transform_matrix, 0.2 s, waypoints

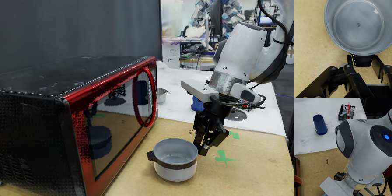R 513 123 61, 21 28 -94, 78 -63 -1, 38. Camera 316 577 394, 61 -71 -35, -77 -64 -4
matrix: 0.591 0.779 0.209 0.513 0.728 -0.626 0.279 0.123 0.348 -0.013 -0.937 0.061; gripper: 0.038

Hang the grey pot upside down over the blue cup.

matrix: 0.724 0.641 0.255 0.503 0.599 -0.768 0.228 0.124 0.342 -0.012 -0.940 0.096; gripper: 0.000
